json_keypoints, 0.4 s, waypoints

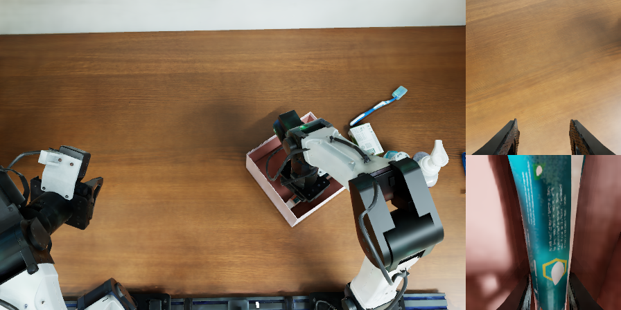R 261 -153 21, -13 -9 -99, -76 -63 16, 25. L 224 272 250, 70 -24 -68, -32 -95 0, 35. Camera -1 7 920, 37 0 -93, -1 -100 -1
{"right": {"points": [276.3, -142.1, 139.7, 277.8, -139.0, 17.6, 243.8, -166.9, 24.7]}, "left": {"points": [140.3, 300.9, 330.8, 215.3, 246.3, 249.8, 232.9, 298.3, 249.7]}}

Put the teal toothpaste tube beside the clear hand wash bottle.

{"right": {"points": [282.4, -139.4, 250.7, 284.7, -138.4, 129.8, 262.0, -156.9, 132.8]}, "left": {"points": [140.3, 300.8, 331.1, 215.0, 245.9, 250.1, 232.9, 298.3, 249.9]}}
